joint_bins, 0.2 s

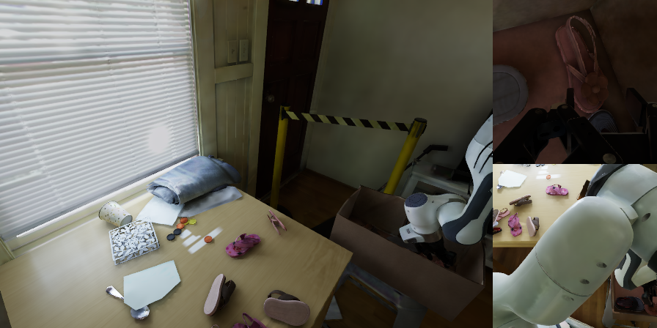R joints -34 56 0 -120 -77 147 -47, 300 -292 -54, -36 -41 -84, -93 7 37, 56. Camera 176 702 754, 73 -45 -52, -51 -86 3

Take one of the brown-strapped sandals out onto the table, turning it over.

120 120 132 125 148 133 126 201
